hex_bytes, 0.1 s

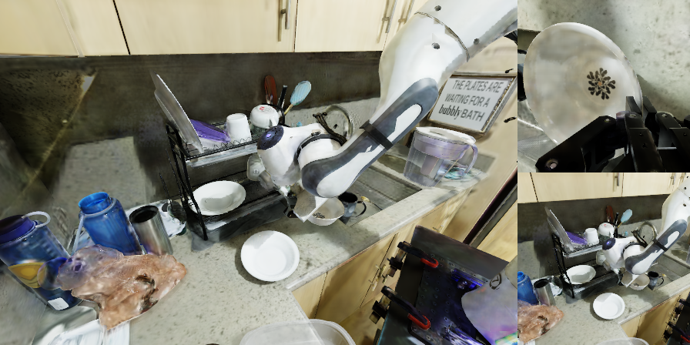R 154 457 498, 39 88 26, -75 47 -46, 5. Camera 725, -1 51 86, 100 1 0

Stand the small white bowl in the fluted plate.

800800800800800800FF6
